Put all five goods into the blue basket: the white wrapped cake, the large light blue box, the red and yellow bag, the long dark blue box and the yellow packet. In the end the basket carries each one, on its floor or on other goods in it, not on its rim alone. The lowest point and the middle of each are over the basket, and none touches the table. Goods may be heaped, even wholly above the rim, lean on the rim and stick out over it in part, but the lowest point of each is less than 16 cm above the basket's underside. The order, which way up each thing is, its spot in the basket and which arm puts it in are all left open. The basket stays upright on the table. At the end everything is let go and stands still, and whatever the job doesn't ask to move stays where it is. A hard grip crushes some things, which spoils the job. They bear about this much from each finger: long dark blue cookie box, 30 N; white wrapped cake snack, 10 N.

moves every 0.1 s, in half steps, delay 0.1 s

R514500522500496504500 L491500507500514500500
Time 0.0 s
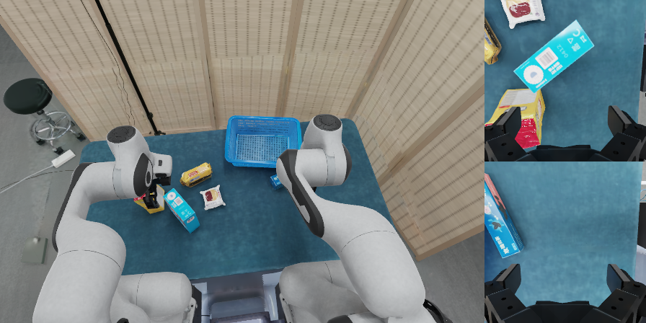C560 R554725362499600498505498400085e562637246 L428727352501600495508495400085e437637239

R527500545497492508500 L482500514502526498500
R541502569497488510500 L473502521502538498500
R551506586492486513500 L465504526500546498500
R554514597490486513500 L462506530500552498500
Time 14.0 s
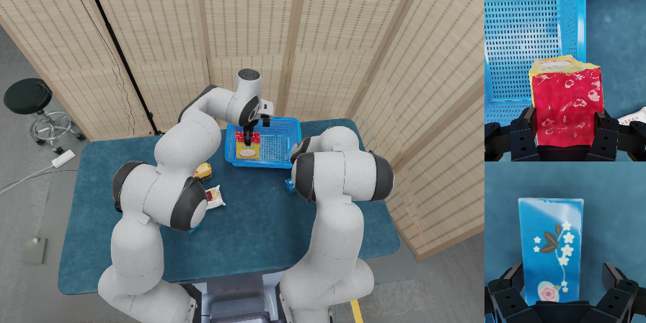C560 R586791403499600500543500410076e558645328 L508739421500600499492499400048e455646318

L491474495
L491486493
L493498493
L494506495
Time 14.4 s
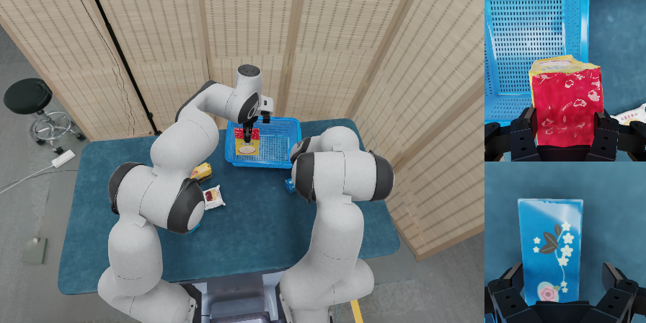C560 R586791403499600500543500410076e558645328 L507734421500600500494500400048e454645316

L498510496
L500508496
L502508498
L502504500
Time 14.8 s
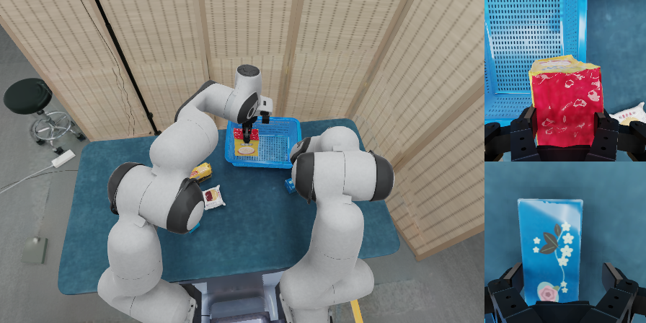C560 R586791403499600500543500410076e558645328 L506735420499600499494499400048e454645316

hold
hold
hold
hold
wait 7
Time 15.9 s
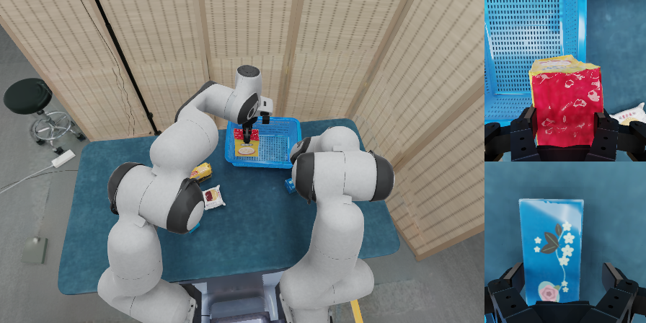C560 R586790404499600500543500410076e558645328 L506735421500600500494500400048e454645316

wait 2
R491504505 L500526504
R484508514500502500500 L499550508
R486508515 L499578506
R490508513 L497596506
R499506512 L499602508
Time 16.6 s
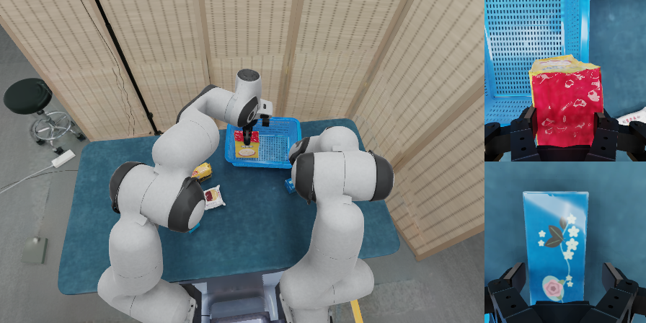C560 R584790404499600500543501410076e558645328 L507741421500600500494500400048e454646318

R503506512 L501600510
R503506510500500498470 L502590514
R503508510500500498470 L504582519
R503508510500500498471 L504568517
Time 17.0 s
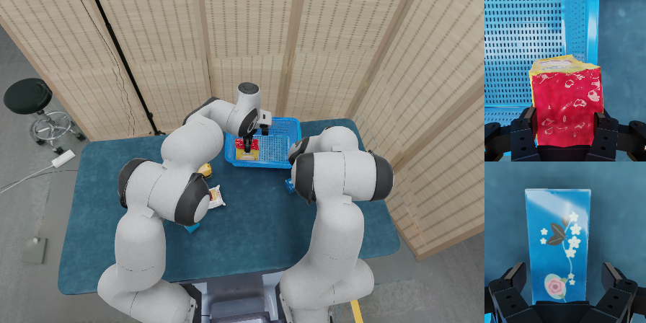C560 R584790404499600500542501409059e558645328 L507757422500600500494500400048e457651323

R503508508498500498487 L503556512
R503510506 L501534510
R504512504 L499516508
R504480504 L499504508
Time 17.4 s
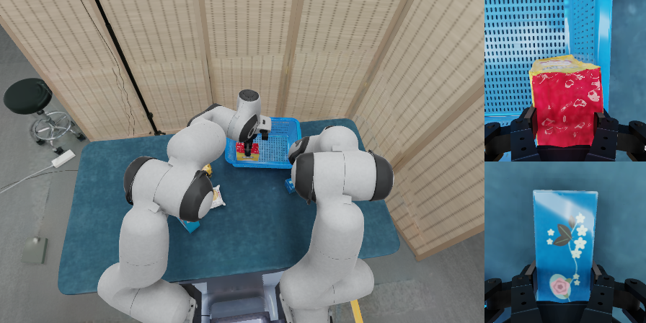C560 R584790405499600500542501409046e558645328 L508764423500600500493500400048e458653325

R504450504 L499504508
R504422502 L499504508500500502528
R500396500 L499504508500500502528
R497378494 L499506508500500502528
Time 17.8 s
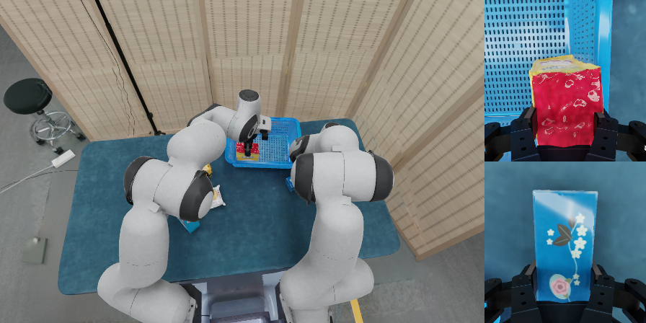C560 R585786406500600499542499409046e558644327 L508764423500600500493500400051e458653325

R495398489 L499506506500500502521
R494398485 L500508504500498502510
R496402483 L500506500
R496404481 L500504498
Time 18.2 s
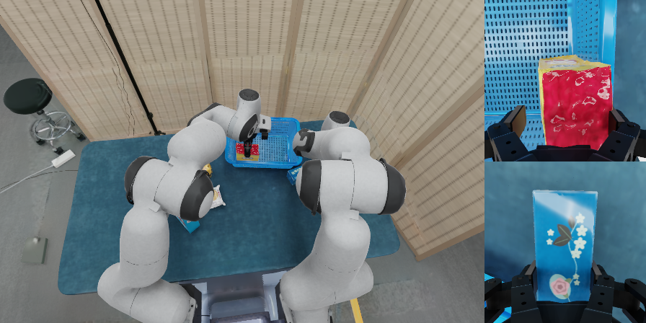C560 R585771408500600499542500409046e559638317 L507764424500600500493500400076e458654326

R487388489502502500500 L500476496
R480370498502504500500 L500446496
R462374512502508500500 L486426478500512500500
R449384524502512500500 L472414461500526500500
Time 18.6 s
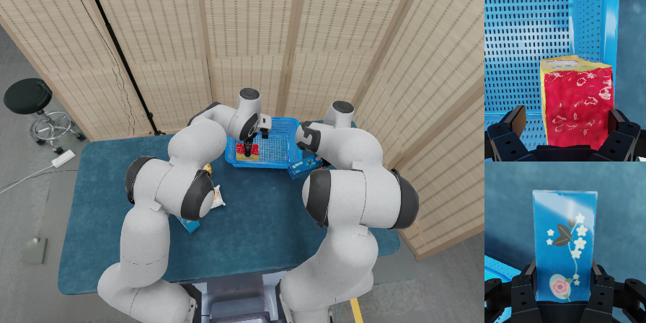C560 R583759408499600499540500408046e561635310 L508762425500600500493500400076e458654326

R438412533500516498500 L453426436500540500500
R431436541500516498500 L435444416498550500500
R428460546498516496500 L423466401498554500500
R430474550498518496500 L418482390498556500500
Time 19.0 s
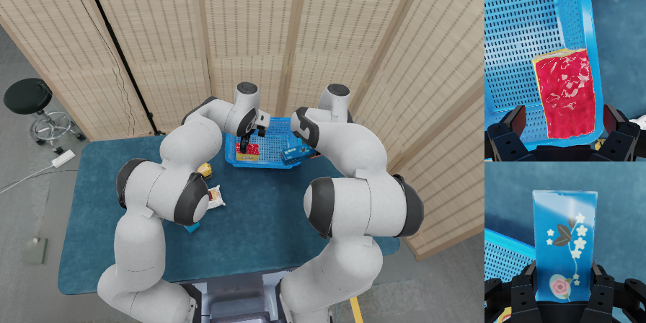C560 R574745414498600501531501405046e560634305 L504754422499600501476500403076e455648321

R431488557498518496500 L422490389500556498500
R433498563498518496500 L424494389500556498500
R430502565496520498500 L426498391502558498500
R426502566496520500500 L428498391502558496500
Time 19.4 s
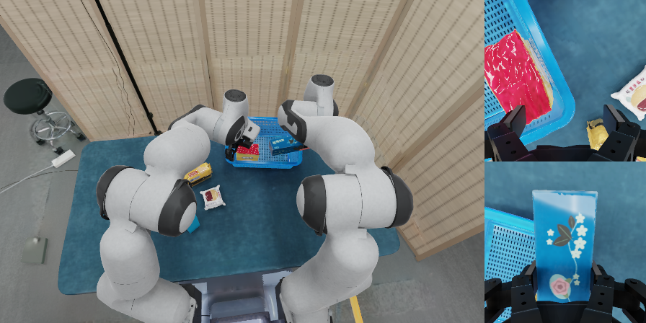C560 R563743421500600501522501402046e557635310 L494753411498600499451498413076e449641312

R424500568498520502500 L427504393502556496509
R422498570500520502500 L429506393502556496509
R422496570500522502500 L431514394502554496508
R422496568500522502500 L433518396502554496500
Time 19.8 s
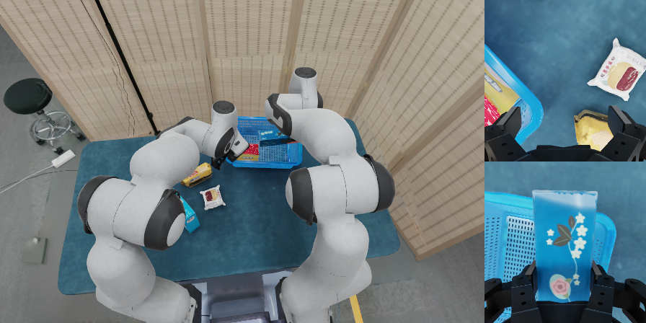C560 R550743431500600501510501401046e552639318 L483755399498600499427498432085e445636303

R422496568498522502500 L437528398503552494500
R422496568498520502500 L439536401501550494500
R426510566500520502500 L444546407501546494500
R433524563500518502500 L447554414501544494500
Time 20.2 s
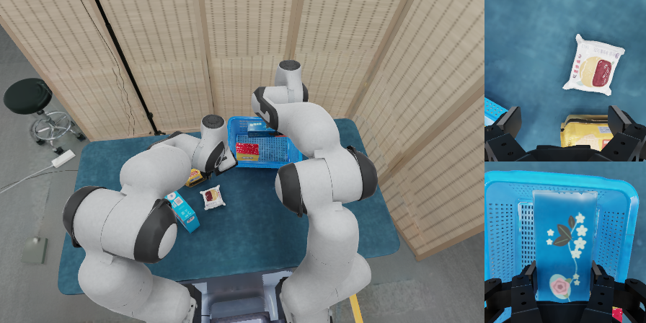C560 R539744440501600500499500400046e547644325 L474761389498600499412498453085e442634297

R455522545500514502500 L463538431503530494500
R475536529500508502500 L470540442503524494500
R490540517 L477538453503520494500
R497540510 L478538459503520494500
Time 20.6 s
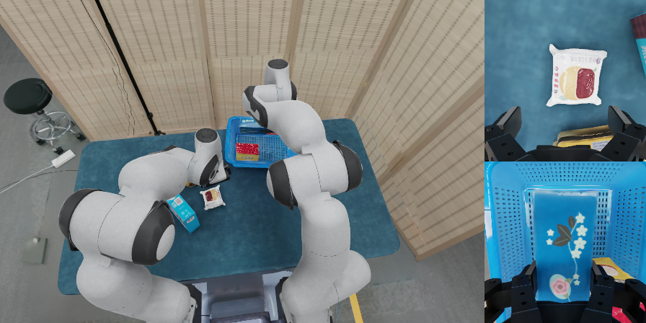C560 R534749445501600500494500400046e544649331 L471768383498600499407498464085e442633296

R497530510 L480532466502514496500
R497526510 L481532472500510496500
R497522510504500504500 L485532476500506496500
R497518508504500504500 L486534480
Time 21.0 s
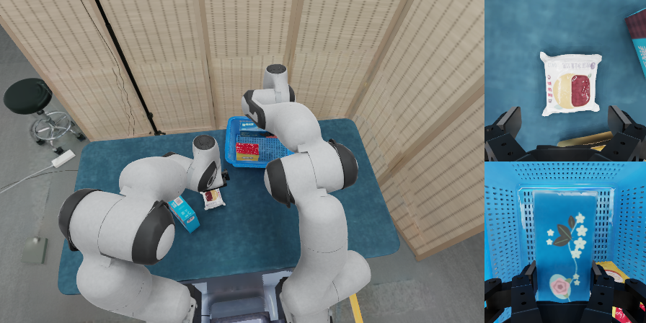C560 R534755445502600498494498400046e542651333 L469772381499600500405499470085e442633297

R497516508504500504500 L488534483
R497514508506500505500 L488534483
R497514508505500507500 L488532483
R497514508505500507500 L488530483
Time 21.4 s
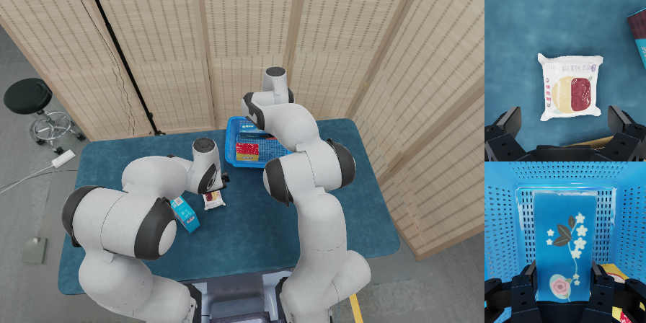C560 R534759445502600498493498400046e542653335 L469775380499600500404499470085e442634299

R497512506505500507500 L486526482
R498508504506500505500 L486520482
R500502504506500505500 L486516482
R500498502504500504500 L488512483
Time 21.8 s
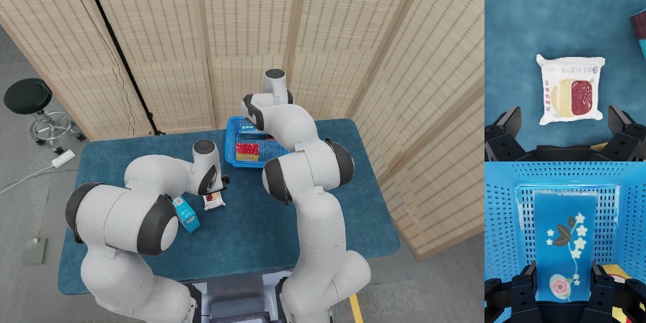C560 R533761446502600498493498400046e542654336 L469778380499600500405499470085e442635301

R500496502504500504500 L488510483
R500496502504500504500 L488508483
R500496502504500504500 L488508483
R500496500504500504500 L488508485
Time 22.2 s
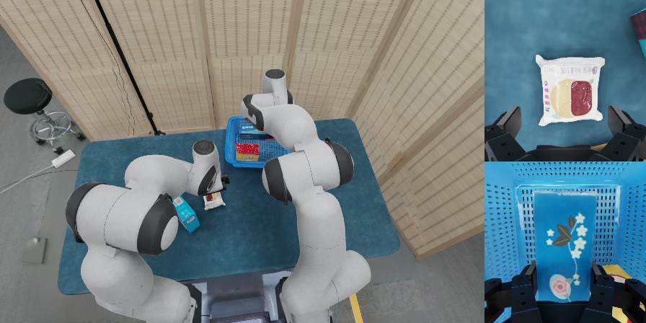C560 R533761446502600499493499400046e542654336 L469778380499600500404499471085e442635301

R500496498 L491504487
R500496496 L497498492
R499494494 L502494496
R499494494 L506492499
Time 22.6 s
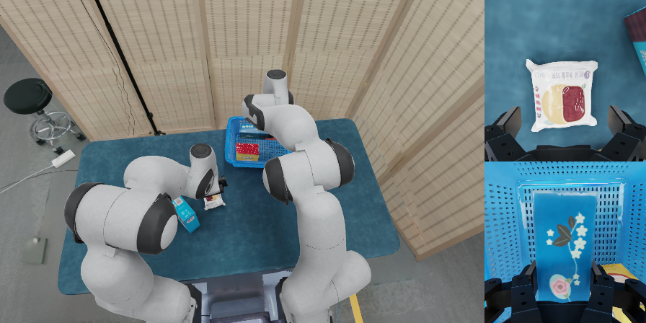C560 R533761446501600500492500400046e542654336 L467780378500600500404500472085e442635301

R499492494 L506492499
R501494494 L504492500
R500496496 L502492500
L500492500
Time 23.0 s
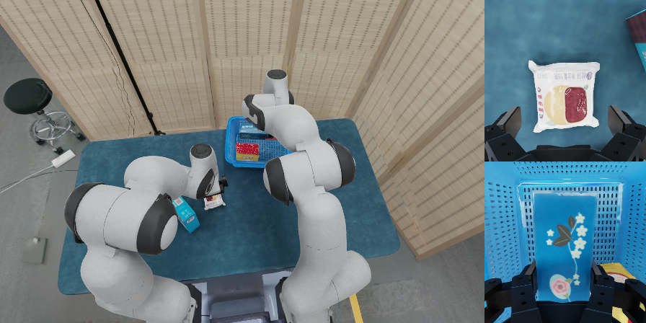C560 R533760446500600500493500400046e542653335 L468780378500600500404500472085e442635301

L500494500
hold
L498500496
L498502496
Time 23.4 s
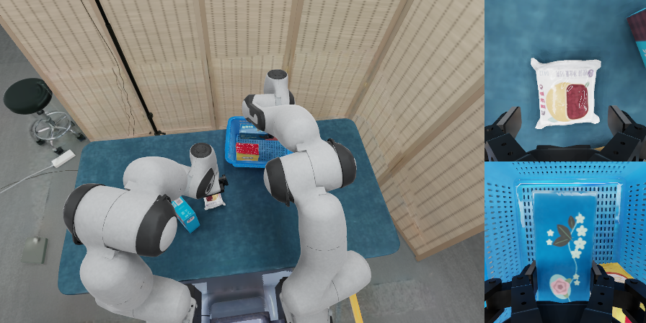C560 R533760445500600500493500400046e542653335 L468779378500600501404501472085e442635300

L498502496
L498502496
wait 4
R500526502 L500518502
R500550500500498500500 L500538502500496500500
R500576500 L500560504
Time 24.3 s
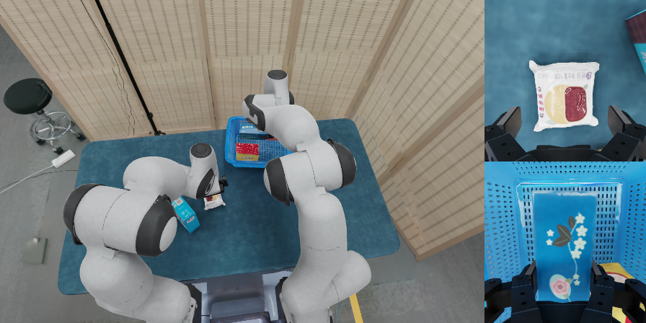C560 R533761445500600500493500400046e542653335 L468779378500600500404500472085e442635301

R500594502 L501580506
R502602502 L503590510
R502602504 L505592513
R498596504 L502582514
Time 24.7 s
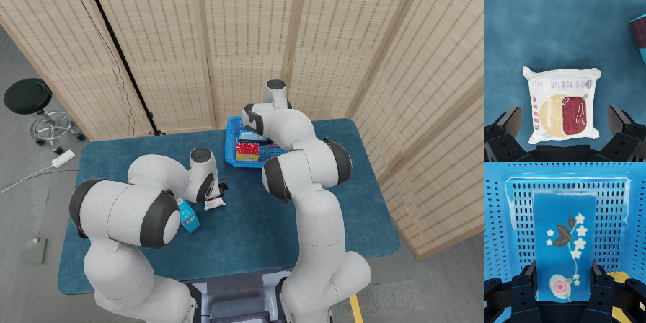C560 R533775444500600500494500400046e541657339 L467787376501600499404501471085e443637306

R494588503 L502570518
R494572503 L502550522
R496556504 L501534526
R497534506 L503524527
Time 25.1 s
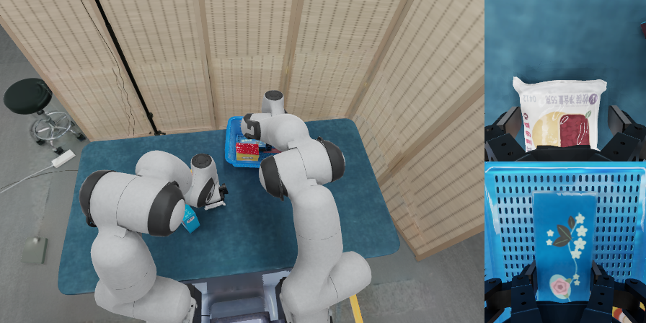C560 R532786444500600500494500400046e540662342 L467793375501600499404501471085e444640311

R499518508 L503520527
R499508508 L501522524504498502481
R497504508 L502522522504498502481
R497506508500498500518 L502522520502498502483
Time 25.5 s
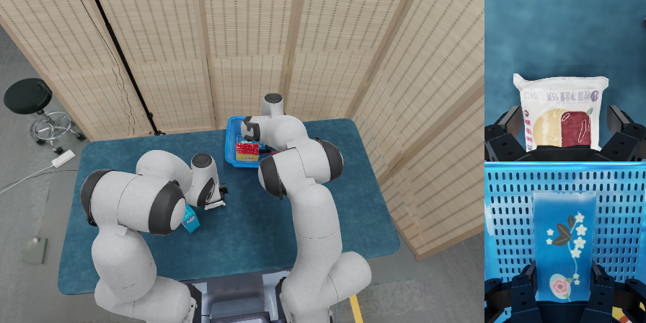C560 R532788444500600500494500400046e540663343 L467793377501600500404501471068e444640312

R497506508500498500518 L503520512
R499506508500498500518 L503516508
R499506508500500500505 L504514504
R499480506 L504484504
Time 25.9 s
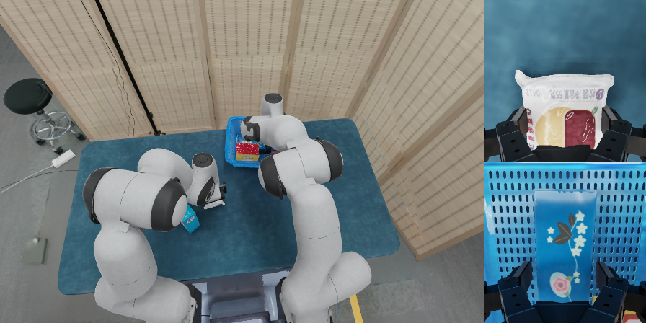C560 R532788444500600500494500400064e540663343 L467794378500600500405500470066e444641313

R500456504 L506456505
R500416496 L507414509
R504384484 L511374511
R508356469 L516340518500504500500
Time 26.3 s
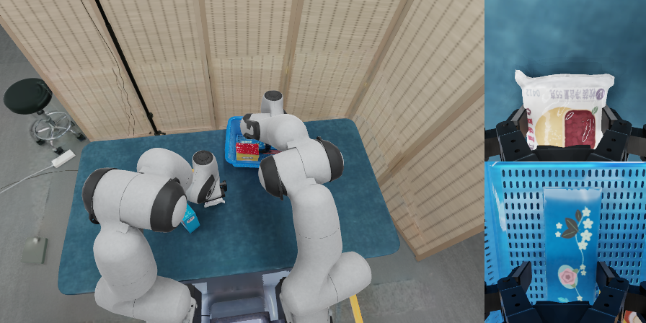C560 R531784446499600502494502400064e540662342 L468791380500600500405500470066e444640312

R513340457 L522322521500508500500
R519342440496500496500 L529328527500512498500
R523352422495500493500 L534342534498514496500
R527374402495500491500 L538372538498514496500
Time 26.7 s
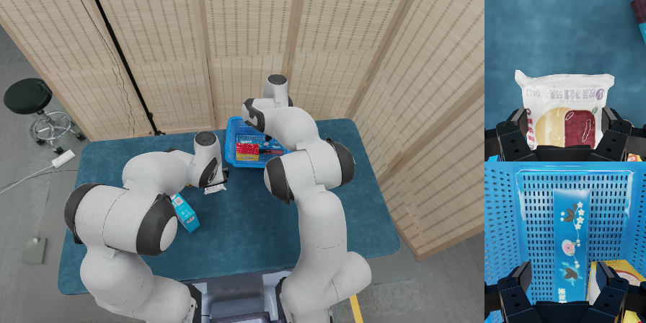C560 R531760445496600502495502400064e544652334 L471767388498600502404499473066e442634299

R526392390495502491500 L539396543496514496500
R527416384495504491521 L541418545496516496500
R526434380495504491521 L545430545494516495500
R526450378495504491520 L549442552494516495500
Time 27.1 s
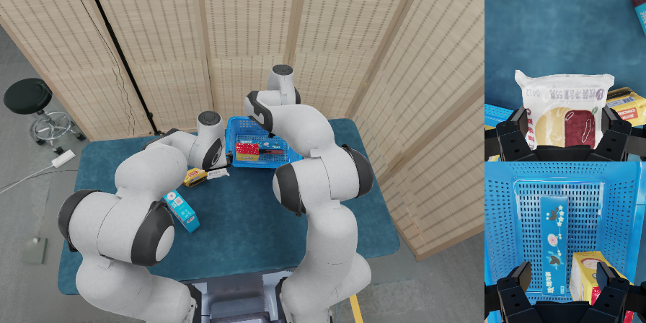C560 R533745436496600502496502400078e548642322 L475753396498600503403499477066e442634297

R528460376495504491507 L552452558492516495500
R528468374495504491500 L557462565492516495500
R528474372495504491500 L559468569492518497500
R528482374497504492500 L560472573494518497500
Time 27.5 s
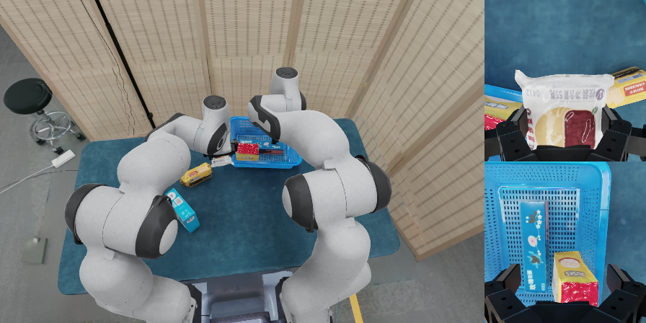C560 R535740426496600501496501400085e551637313 L480747404499600503402499481066e443635301

R526488380497504492500 L560474575494518497500
R521494406499502494500 L558476577494520499500
R516498431499502494500 L556478579494520499500
R513500453501502494500 L558480579496520500500
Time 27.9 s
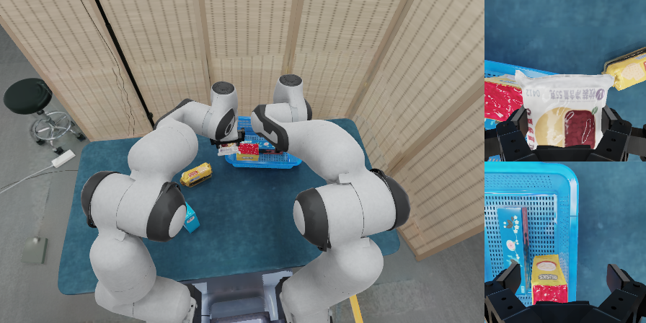C560 R537738413496600500496500400085e555633303 L488744417500600502401500487066e446640311

R512504467501502492500 L557482581496520500500
R511504473501504492500 L559484581496520500500
R511504473501504492500 L559486581496520500500
R507502477 L561490581496520500500
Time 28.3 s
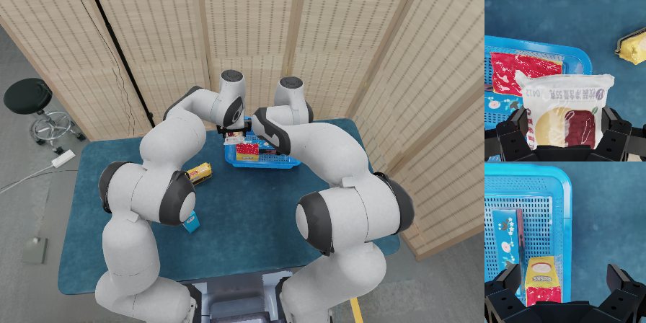C560 R537738412498600500495500400085e556632301 L493743427499600502400500492066e449647320

R504498480 L561494583496520500500
R503496488 L560506579496520498500
R502496496 L558518579496520498500
L549536566496518498500
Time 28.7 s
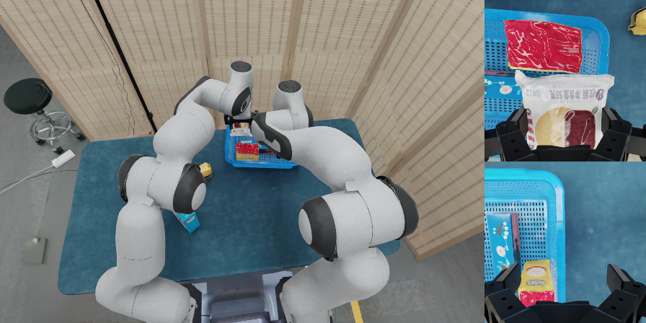C560 R538738409500600500494500400085e557632299 L500745439499600502400499497066e453657331

R502500504 L542550553496516498500
R499502506 L532534534496514498500
R500504504 L524532519498512498500
R500504504 L519522508498512498500
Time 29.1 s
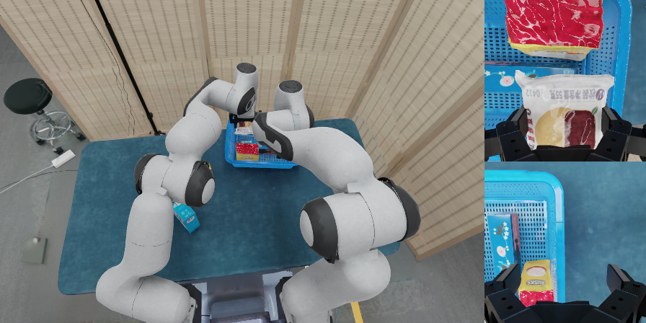C560 R538738408500600501494500400085e557631298 L504757447499600500400499501066e457669339

R500504504 L516516502500510498500
R500504504 L516506502500510496500
R500504504 L516504504502510496500
R500504504 L516504502502510496500
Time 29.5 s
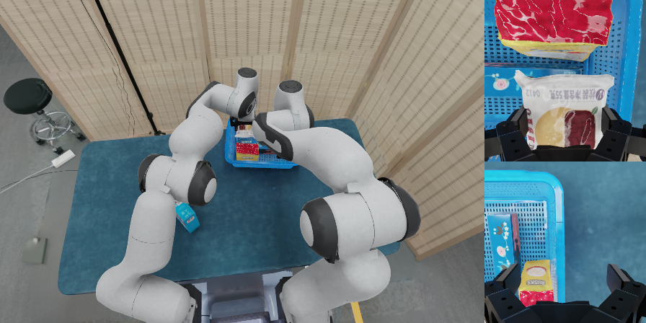C560 R538738408500600501494500400085e557631298 L504762447499600499400499501066e457672341

R500504504 L516502502502510496500
R499504506 L514502500500510496500
R499502506 L514500498500510496500
R499502506 L514500498500508498500
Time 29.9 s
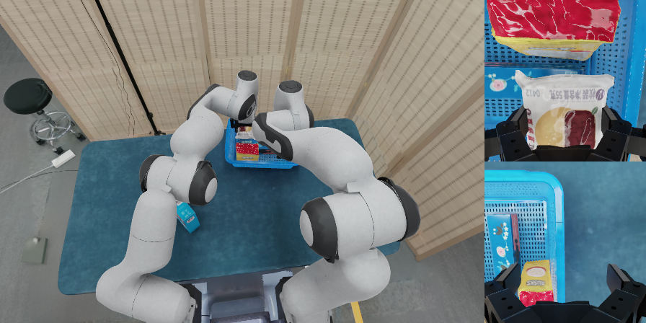C560 R538738408500600500494500400085e557632298 L505765447499600500400499502066e458674341

R500498504 L514498498502508496500
R500498504 L514494500502508496500
R500496504 L512488497502508496500
R500496504 L513484495500508498500
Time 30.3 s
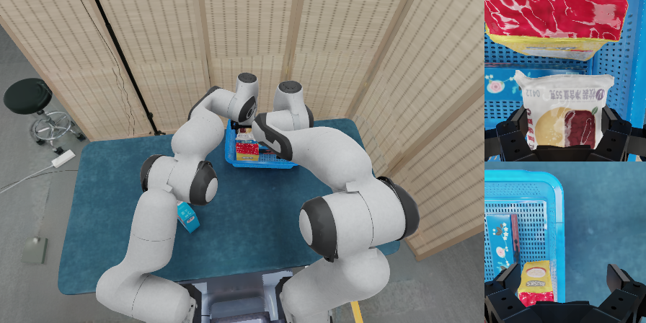C560 R538738409500600500494500400085e557632298 L505768448499600500400499502066e458675342

L511480495500508498500
L511480495500508498500
L511480495500508498500
L511480495500508498500
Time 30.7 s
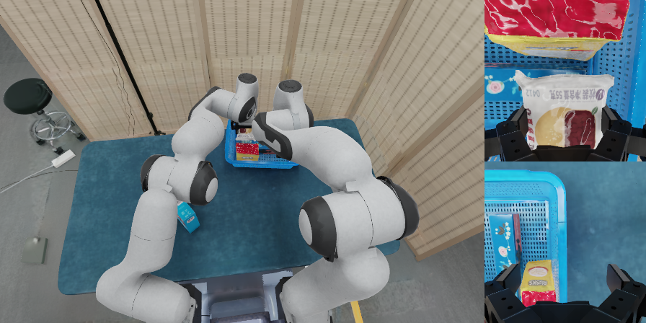C560 R538738409500600501494501400085e557632299 L505768448499600500400499503066e458675342

L508480497500506498500
L504482496
L500486496
L498492496
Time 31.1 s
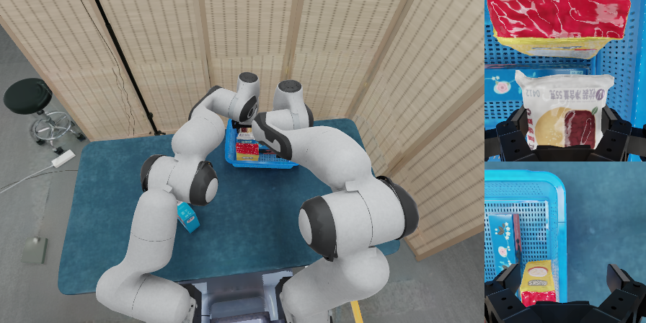C560 R538738409500600501494501400085e556632299 L507766448500600501400500506066e458674342

L497500494
L497504494
L497504494
L498504496
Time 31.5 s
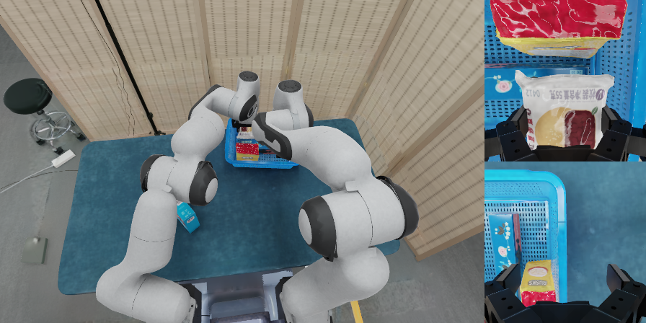C560 R538738409500600501494501400085e556632299 L506765448500600501400500506066e458674341

L498504498
hold
hold
hold
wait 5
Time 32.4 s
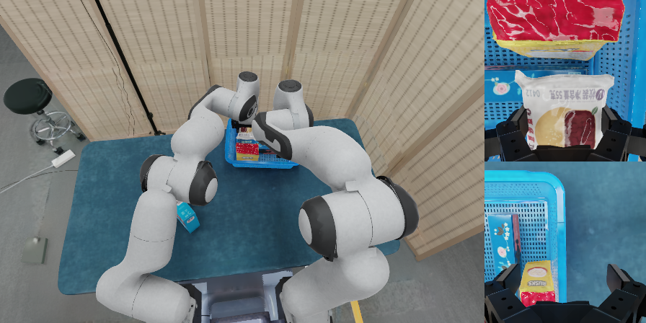C560 R538738409500600500494500400085e556632299 L506766447500600500400500506066e458674342

hold
L502518498
L500538496
L500560496
L500574500
L504576502
L506572505
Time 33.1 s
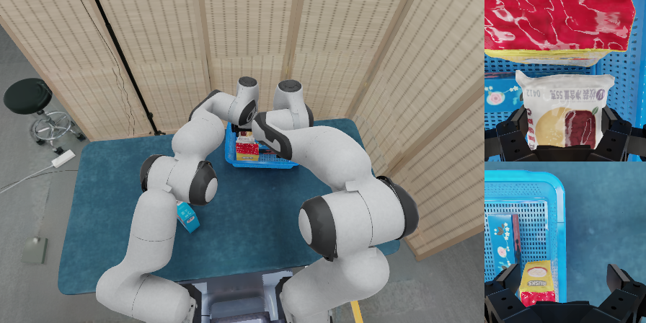C560 R538738409500600500494500400085e556632299 L506773445500600499400500506066e458675342

L505560509
L505548511
L505530513
L504518515
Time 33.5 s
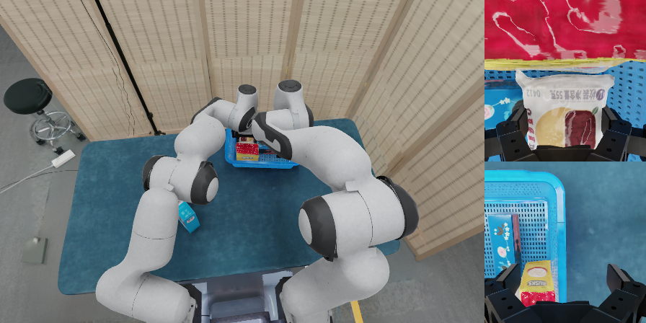C560 R538738409500600500494500400085e556632299 L506781444500600498400501506066e458677343

L502510514
L502508514
L502508514506500501515
L502508514504500500515
